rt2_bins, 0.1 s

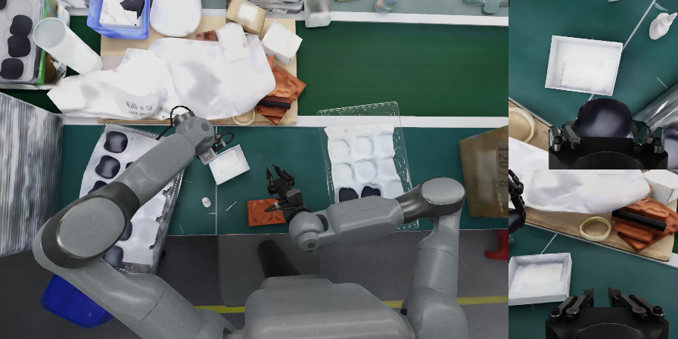R 404 38 107, 64 23 -73, 33 -94 0, 23. L 480 265 119, 2 0 -100, -51 86 -1, 75. Camera 322 153 1128, 8 -6 -100, -5 -100 5

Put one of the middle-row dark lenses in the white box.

0 128 128 128 128 128 128 189 115 112 123 128 128 121 74
